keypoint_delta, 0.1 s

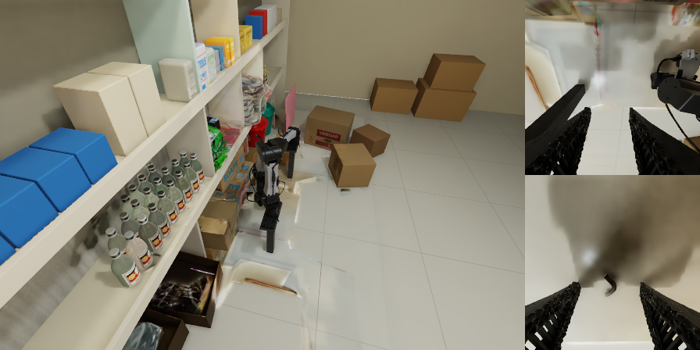R 68 1354 1285, 0 100 1, 25 -1 97, 82. L -6 1107 1080, 0 100 0, 24 0 97, 53. Camera 1370, 0 64 77, 100 0 0

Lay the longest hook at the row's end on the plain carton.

R500500500503500511497500489 L500500500501500504499500495
